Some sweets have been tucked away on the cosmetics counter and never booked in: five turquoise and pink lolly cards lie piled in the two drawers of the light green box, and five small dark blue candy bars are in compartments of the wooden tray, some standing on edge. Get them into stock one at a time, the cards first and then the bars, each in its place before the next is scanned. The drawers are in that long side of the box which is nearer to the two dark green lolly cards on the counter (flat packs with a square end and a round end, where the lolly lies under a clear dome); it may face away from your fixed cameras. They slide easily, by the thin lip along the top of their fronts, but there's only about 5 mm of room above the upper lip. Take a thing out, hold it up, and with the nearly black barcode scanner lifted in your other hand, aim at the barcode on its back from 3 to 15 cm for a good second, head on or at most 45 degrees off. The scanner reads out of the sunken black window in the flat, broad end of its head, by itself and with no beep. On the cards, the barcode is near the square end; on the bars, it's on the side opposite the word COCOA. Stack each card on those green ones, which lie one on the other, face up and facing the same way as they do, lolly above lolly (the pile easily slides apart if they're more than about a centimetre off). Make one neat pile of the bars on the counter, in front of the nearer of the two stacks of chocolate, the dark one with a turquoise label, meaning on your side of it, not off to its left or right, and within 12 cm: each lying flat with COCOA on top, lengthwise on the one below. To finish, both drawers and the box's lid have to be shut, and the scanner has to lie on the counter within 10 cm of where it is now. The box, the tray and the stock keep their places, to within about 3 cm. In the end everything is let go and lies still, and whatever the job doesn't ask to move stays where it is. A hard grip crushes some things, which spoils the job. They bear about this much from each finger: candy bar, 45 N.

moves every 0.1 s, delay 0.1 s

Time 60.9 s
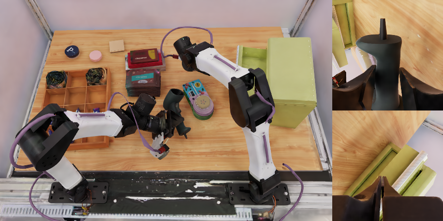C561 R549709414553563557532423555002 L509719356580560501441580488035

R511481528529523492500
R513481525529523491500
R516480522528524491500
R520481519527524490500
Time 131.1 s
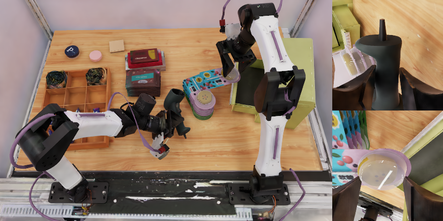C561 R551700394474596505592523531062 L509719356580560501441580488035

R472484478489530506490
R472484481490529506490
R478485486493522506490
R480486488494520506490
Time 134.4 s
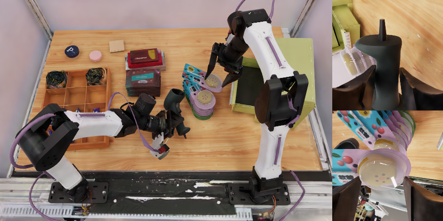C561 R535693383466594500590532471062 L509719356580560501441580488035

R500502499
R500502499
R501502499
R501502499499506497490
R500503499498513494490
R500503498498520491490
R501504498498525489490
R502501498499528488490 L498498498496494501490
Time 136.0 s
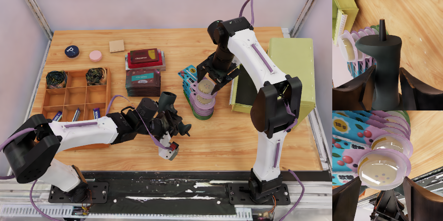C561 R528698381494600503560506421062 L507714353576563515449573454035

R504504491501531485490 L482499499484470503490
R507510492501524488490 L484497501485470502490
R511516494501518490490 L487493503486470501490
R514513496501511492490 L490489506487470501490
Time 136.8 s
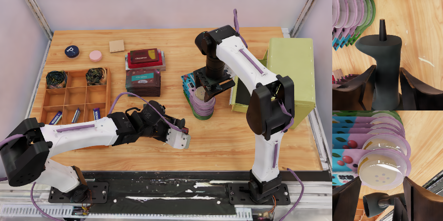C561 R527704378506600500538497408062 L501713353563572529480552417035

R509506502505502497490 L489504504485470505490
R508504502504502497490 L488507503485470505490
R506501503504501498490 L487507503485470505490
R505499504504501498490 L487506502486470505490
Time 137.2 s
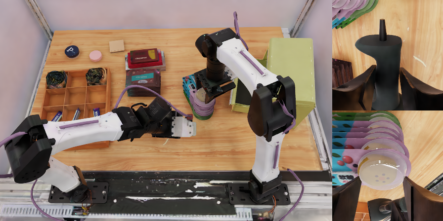C561 R528706378507600500538497407062 L499713353554578533501539408035

R506499503504501498490 L488506502486470505490
R506499503503501498490 L488506502486470505490
R505499502503501498490 L487507501486470506490
R505498502503501498527 L485508501486470506490
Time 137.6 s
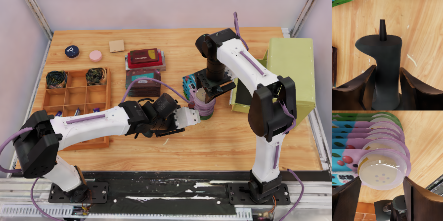C561 R528706378508600502538499407062 L499714354545583533523525406035

R504498501502501498527 L484508501487470506490
R503487501501501499523 L483508500487470506490
R502477500 L482508501486469506490
R509471509503495497500 L482508502486468506490
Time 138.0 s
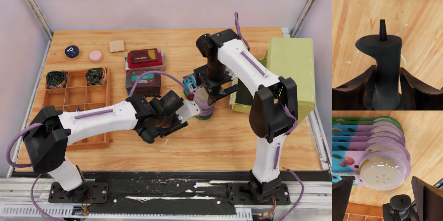C561 R529704379509599505537501407087 L498716353536588531544513411035

R519469517504490494500 L482509502486469507490
R529481523504484488500 L481510501486469507490
R536492528502480485500 L481511500485470508490
R536507532500478481462 L480512499485470508490
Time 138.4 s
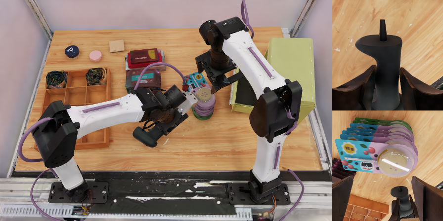C561 R533693387512598518545510411087 L496718354527592528566503425035

R533514534498476480462 L481512498484470508490
R528517537498475480473 L482516496484471508490
R525517540499474481500 L482518494484473507490
R522521543499475482500 L484523493487479507490
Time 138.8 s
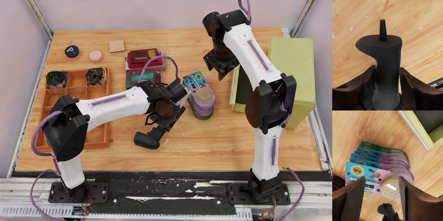C561 R541696396525594522563502422050 L494721355518596522583497444035

R519525546499476483500 L486526492490485506490
R514523540500480487500 L488522493493491506490
R512526541499481488500 L489517493495494505490
R512528541500481488500 L487514494495496506490
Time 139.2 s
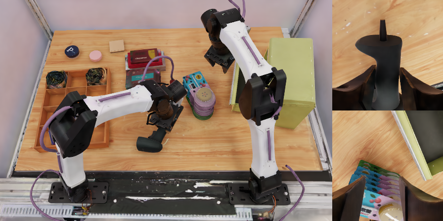C561 R545702405531591527576493436050 L493725355516597519588495452035

R511527542500482489500 L486512493496496506490
R511534542499482487500 L485511493496497507490
R510535541498482486500 L485511493496497507490
R509530536498484488500 L485511493496497507490
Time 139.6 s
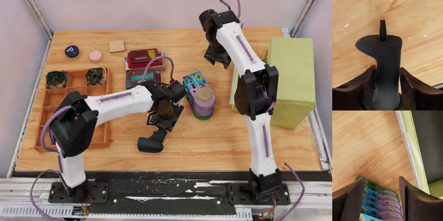C561 R547710415536588532584484449050 L494726355517597519588494453035

R508530530496484486500 L485514493496498506490
R507527524495485485500 L487515494496498506490
R507523519495487486500 L491512496497499504490
R506523512493487485500 L496510499
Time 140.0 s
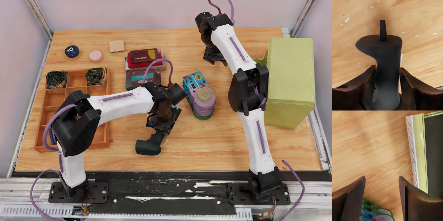C561 R549717422541585534588473460050 L491730353512598516589496455035

R505523505491488484500 L497509499
R503520502491488485500 L498509500
R502519499491490487500 L499506500
R504518496491492489500 L500504501
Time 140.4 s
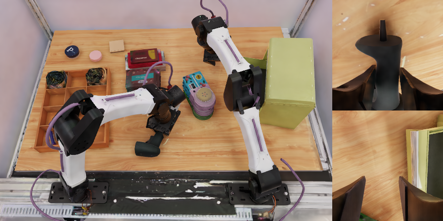C561 R550721424547581534587462470050 L490732353511598515589497455035

R506517497492494490500
R507517497493495491500
R506518497493495491500
R504517497494496493500
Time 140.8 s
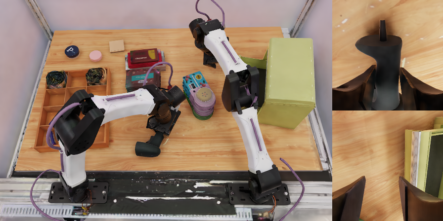C561 R551722423551580533586456474050 L490733353511598515589497455035

R503517497494496494500
R501517498495497496500
R500515499496497496500
R500514500497498497500
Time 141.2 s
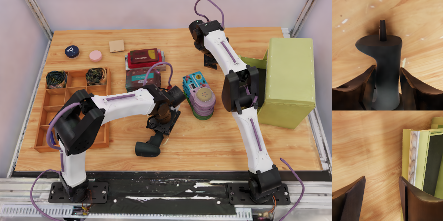C561 R552723422552579532585453476050 L490733353511598515589497455035

R499514500497498497500
R499513500497498498500
R500512500497499498500
R500507500
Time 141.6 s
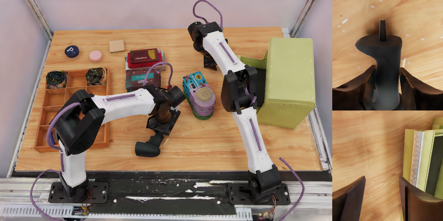C561 R552726422554579530584451479050 L490733353511598515589497455035

hold
R500494502
R499490502
R500492501
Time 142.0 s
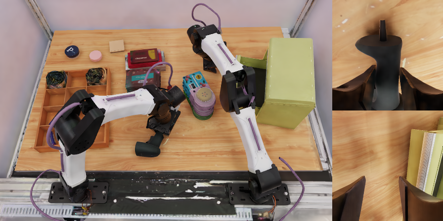C561 R552727422554579530584450479050 L490733353511598515589497455035

R501496498
R501498497
R501499497
R501499498
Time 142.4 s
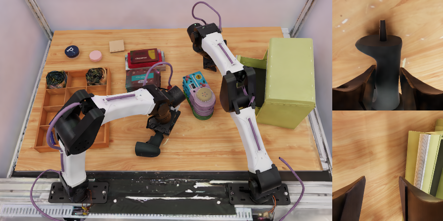C561 R552726422554579530584450479050 L490733353511598515589497455035

hold
L500500500500500500536
L500500500500500500536
L500500500500500500534
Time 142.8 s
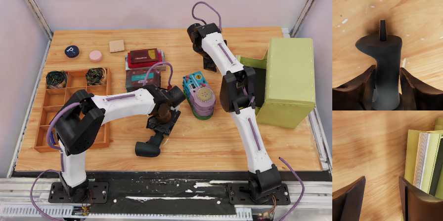C561 R552726422554579530584450479050 L490733353511598515589497455067

hold
hold
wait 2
R508499498 L500485500
R515500496 L499471500
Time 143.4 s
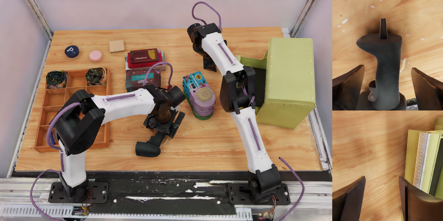C561 R552727422554579529584450480050 L490733353511598515589497455070

R522497497 L492458501501500500500
R523488504506500502500 L488447506503499499500
R519483511509500503500 L488452506504499498500
R519484511509500503500 L478458506506499497469
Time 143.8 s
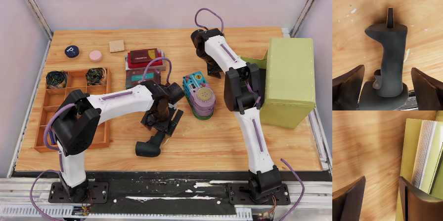C561 R558729417556579526583447482050 L487725353508599514590498457070

R519487510507499503500 L469467506507499497469
R522491506505499502500 L458473506508499498478
R519491506505500502500 L463479504507499499500
R520491506505500503500 L464482504507500499500
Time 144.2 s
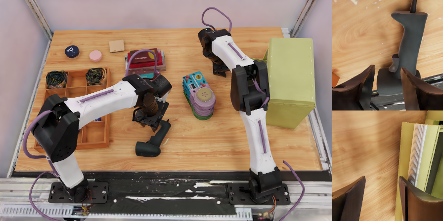C561 R564729416556578527583447482050 L476719354510598518592498461040

R520491506505500503500 L464484503507501499500
R522491505505499503500 L456486502507501499500
R518490505505499503500 L466485504507501498500
R519490505504499503500 L468485504508502497500
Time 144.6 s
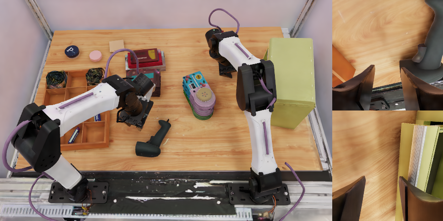C561 R570729415556578527583447481050 L464716354510597521593499464040

R518491506504499503500 L467488504507503498500
R520492504504499503500 L459491502506503498500
R517492504504499503500 L469490503505503498500
R517492505505499504500 L470490502505504497500
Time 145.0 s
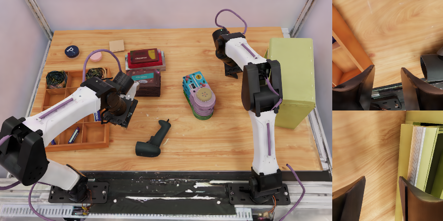C561 R576729414556578527583447481050 L451715355509596526594500466040

R516491506505499504500 L470492500504505497500
R517492505505499504500 L461495498503504497500
R514492506504499503500 L469493500503504497500
R512492506504499503500 L471494498503506497500
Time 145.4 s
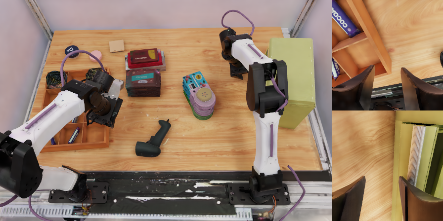C561 R580728413556578527583447481050 L439714355509596528595500469040

R510492507504499503500 L470496496503507497500
R511493505504499503500 L462499494502506498500
R509493505505499503500 L470497495503506498500
R507492506505499503500 L472498496503507498500
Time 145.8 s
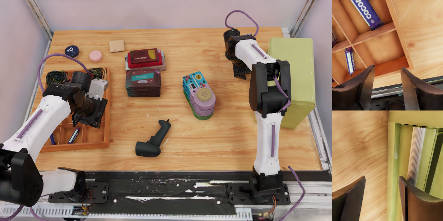C561 R583728413556578527583447482050 L427714355509595529595500470040

R503492507505499503500 L472501495502507498500
R501492508505499503500 L467503495502506498500
R501493508505500503500 L472501496503506498500
R501493508505500504500 L480501497503508498500
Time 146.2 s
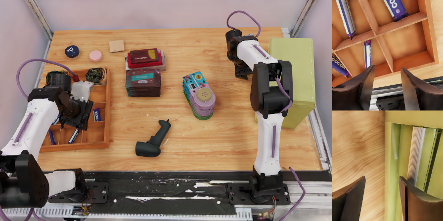C561 R584728413556578528583447482050 L415716353509595529596499471040

R501493507504500503500 L486500498504508498500
R501494505503500503500 L488500499504507498500
R500497503 L491500500504506498500
R500499502 L493499502504506498500
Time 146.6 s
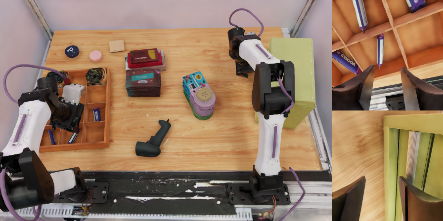C561 R584726414553579531585451480050 L409717352510595528595499470040

L495499503504505498500
L496499503504505498500
L496500503504504498500
L496500503503504498500
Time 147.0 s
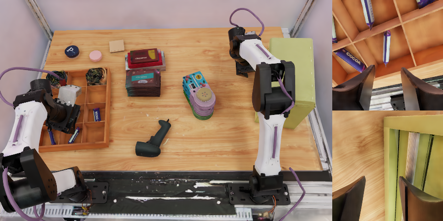C561 R584726414553579531585451480050 L406717351511595529595499468040

L498500504503504498500
L501499505503504498500
L503499506503504498500
L504499506503504498500
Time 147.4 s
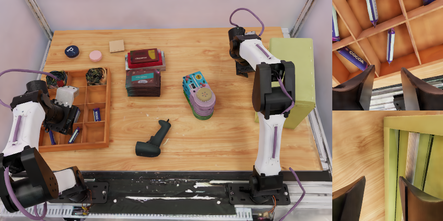C561 R584726414553579531585451480050 L405717351511595529595499468040

L504499506503503498500
L504499505503503498500
L503499505503502498500
L503499503
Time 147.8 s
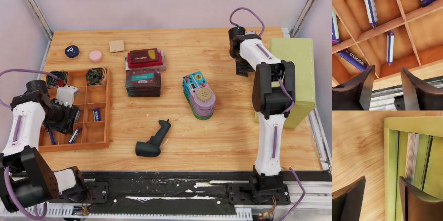C561 R584726415553579531585451479050 L405717352512594530594499466040

L502500502
hold
hold
hold
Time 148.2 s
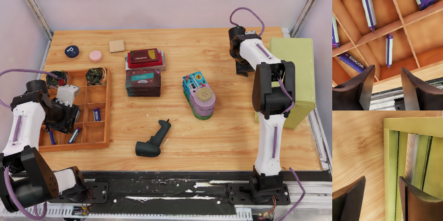C561 R584726415553579531585451479050 L406717352514594531594498465040

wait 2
R486500501
R471500503
R457486495499501502500
R448478483497502505500
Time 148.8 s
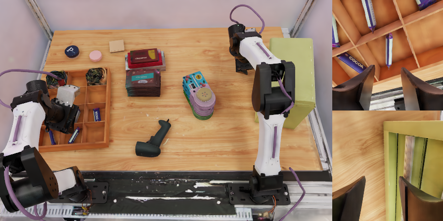C561 R580722418552578534585453478050 L406717352514594531594498465040

R449469466495504508538
R456460458494507511538
R460451451496508514527
R459442448498508516500
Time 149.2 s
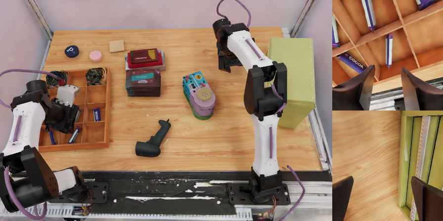C561 R566712411548583530588458477087 L406717352514594531594498465040

R454443444500507517500
R448448442500506517500
R449466445499506514500
R452480450497506512500
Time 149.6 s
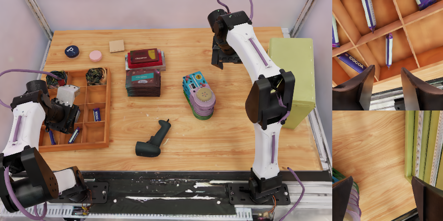C561 R553694399537587533592472471087 L406717352514594531594498465040

R456489454497506510500
R468495465497505508500
R468497466497505507500
R467499465497505507500
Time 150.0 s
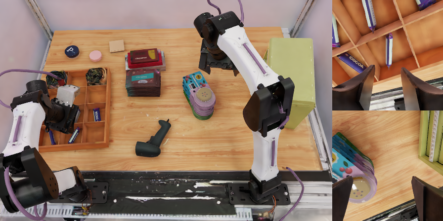C561 R542691390532589532592478468087 L406717352514594532594498465040

R461502461497505507500
R467504465497504505500
R468507464496505505500
R469510464496506504500
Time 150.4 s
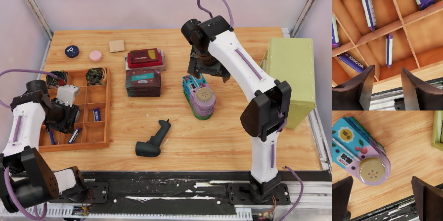C561 R531690383528590533593483467087 L406717352514594532594498465040

R465513461496506504500
R470511465496505503500
R470513465496505504500
R472514466496506504500
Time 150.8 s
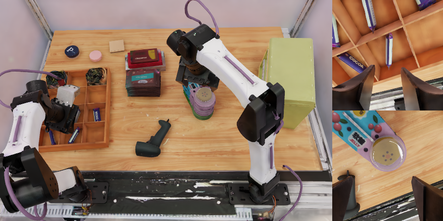C561 R521692376526591532592486464087 L406717352514594532594498465040

R468519463496506504500
R472516468496505503500
R470519469497505504500
R470522472497505505500
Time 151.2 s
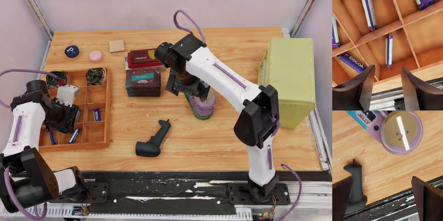C561 R513695368524592530592489462087 L406717352514594532594498465040

R466529470496505505500
R470525474496504505500
R469528476496504506500
R470533478496505506500
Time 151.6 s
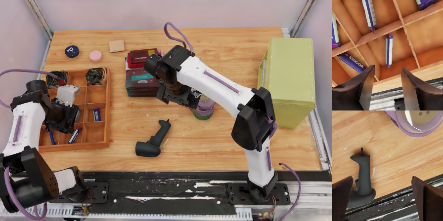C561 R505700362520593529591493459087 L406717352514594532594498465040

R469538477495504505500
R470535478495503505500
R473534481495503504500
R479533483495503503500
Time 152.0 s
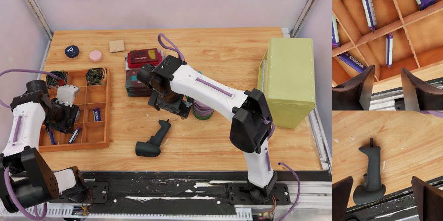C561 R497705359515595529590499457087 L406717352513594532594498465040

R483532484494503502500
R485530483494502501500
R487528484495501501500
R490527484495501500500
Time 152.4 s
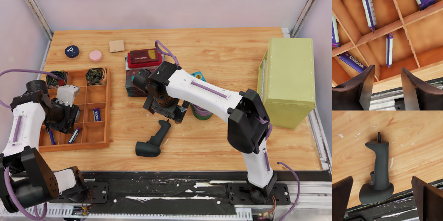C561 R493709357511595528590502456087 L406717352513594532594498465040

R491526484494501499500
R491524485495501499500
R492524485494500499500
R493523486495500499500
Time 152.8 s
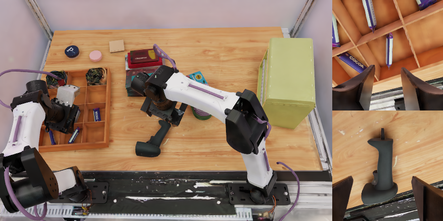C561 R490711356510596527589504455087 L406717352513594532594498465040

R496522486495500498500
R498521487495500497500
R499520487495500497500
R500519487494500497500
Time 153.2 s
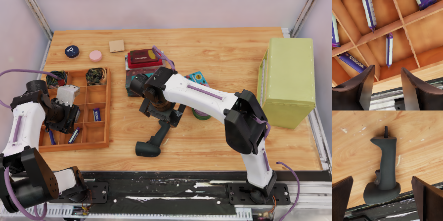C561 R489712356509596528589505455087 L406717352513594532594498465040

R500519487494500497500
R501519487494500496500
R501518488495500496500
R500511491497500498500
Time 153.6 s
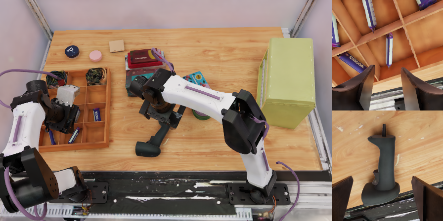C561 R489716354511596524589501455087 L406717352513594532594498465040

R501504495
R500498500
R500496502
R500496502
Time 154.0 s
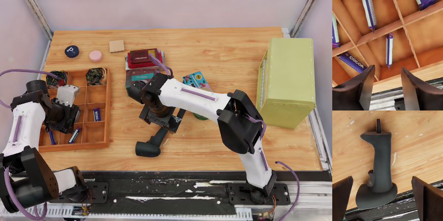C561 R489718352512597522589499455087 L406717352513594532594498465040

R500496502
R500496502
R500496502
R501496502
R501496502
R500496501
R500496500
R500507499501499500487 L501511499500501500494
R500518499501499500487 L502521499500501500494
R500531499500499500490 L502531500
R499539500 L499534505
